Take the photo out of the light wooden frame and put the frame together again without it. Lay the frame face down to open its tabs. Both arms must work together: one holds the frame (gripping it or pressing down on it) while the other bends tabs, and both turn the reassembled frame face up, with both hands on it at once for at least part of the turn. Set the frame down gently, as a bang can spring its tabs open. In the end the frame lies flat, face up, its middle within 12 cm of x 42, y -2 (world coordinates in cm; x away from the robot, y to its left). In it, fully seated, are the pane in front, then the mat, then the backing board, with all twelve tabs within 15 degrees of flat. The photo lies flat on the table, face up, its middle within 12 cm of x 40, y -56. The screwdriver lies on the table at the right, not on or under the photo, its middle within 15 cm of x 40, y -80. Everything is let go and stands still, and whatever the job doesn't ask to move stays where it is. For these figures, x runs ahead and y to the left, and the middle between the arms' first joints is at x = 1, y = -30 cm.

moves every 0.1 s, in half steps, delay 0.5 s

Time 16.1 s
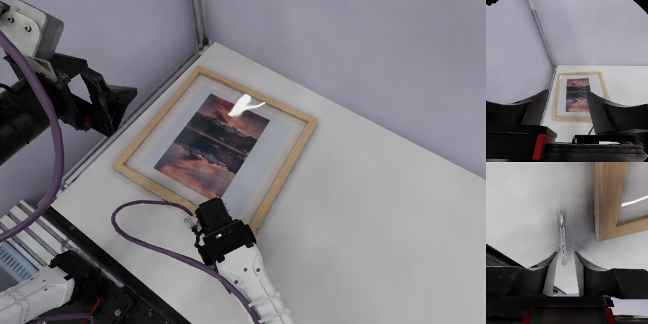C563 R499687275499600505575497566033 L450588330546518587587511452088

R497506495
R499504496
R499504496
R501502498498500499494
R501500498498500499494
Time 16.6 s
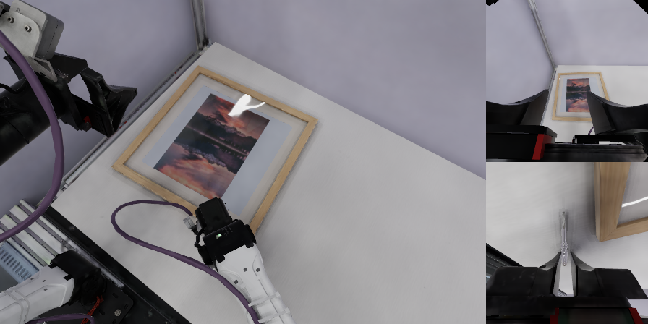C563 R499687275498600505575498566020 L450588330546518587587511452088

R501500498500500500489
R501498498500500500491
R501498498500500500492
R501498498500500500495
R501498498500500500495
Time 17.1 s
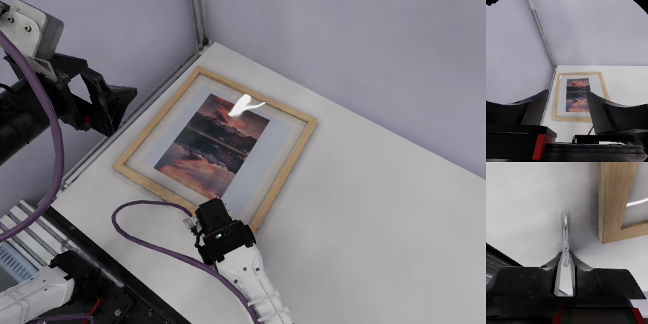C563 R499688275497600504576500566014 L450588330546518587587511452088

R501498498500500500504
hold
hold
hold
hold
